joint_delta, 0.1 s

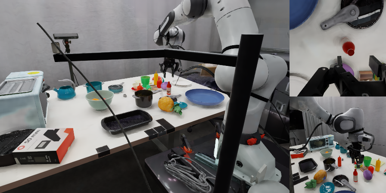R joints -4 32 -12 -93 8 125 -4, 668 -164 136, 0 0 -100, 25 97 0, 55. Camera -338 570 485, 82 -44 -38, -48 -88 0

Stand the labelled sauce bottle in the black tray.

R495528505488508539492501
